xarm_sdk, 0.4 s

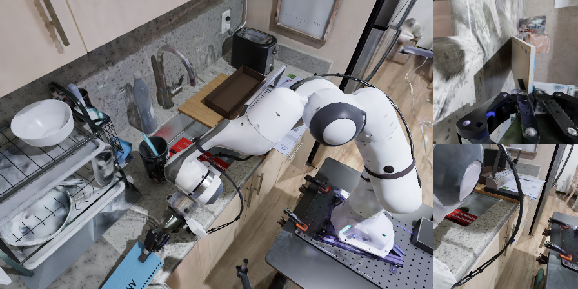R 486 574 233, 3 96 -29, 1 29 96, 7. Camera 157 654 1074, 38 -52 -77, -81 -59 0
arm.set_servo_cartesian([485.7, 574.3, 233.0, 107.0, -0.3, 178.3])
arm.set_gripper_position(72)

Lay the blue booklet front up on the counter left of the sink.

arm.set_servo_cartesian([484.0, 569.4, 208.1, 116.8, -0.3, 178.6])
arm.set_gripper_position(304)
